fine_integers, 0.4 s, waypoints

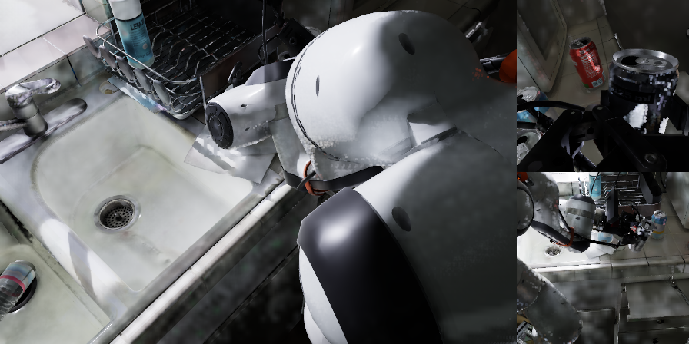R 474 -90 157, 53 -78 -34, -85 -46 -26, 57. Camera -151 209 711, 62 -12 -78, -22 -97 -3
47430,-8983,15705,18534,-13424,15135,5670

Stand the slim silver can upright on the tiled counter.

57606,-16861,14317,19640,-8165,16449,5586
